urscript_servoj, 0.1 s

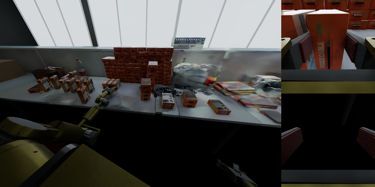R joints -102 90 -104 101 -19 -44 -158, 560 -431 -223, 74 -2 -67, -2 -100 0, 83. L joints -115 -76 83 -66 13 11 -22, 788 733 63, 95 28 -14, 28 -96 0, 45. Torso joints 54. Base. Head 25 33. Camera 50 25 587, 76 36 -55, 42 -91 -1
servoj([-1.7792, 1.5709, -1.8198, 1.7692, -0.3368, -0.7694, -2.7527]) # right
rq_move(0) # right
servoj([-2.0072, -1.3314, 1.4431, -1.1459, 0.2210, 0.1959, -0.3894]) # left
rq_move(118) # left
set_torso([0.054])
set_base([0.000, 0.000, 0.0000])
set_head([0.4363, 0.5743])

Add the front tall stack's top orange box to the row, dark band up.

servoj([-2.0074, -1.3347, 1.4398, -1.1404, 0.2275, 0.1889, -0.3851]) # left
rq_move(80) # left
set_base([0.000, 0.000, -0.0004])
set_head([0.4351, 0.5744])
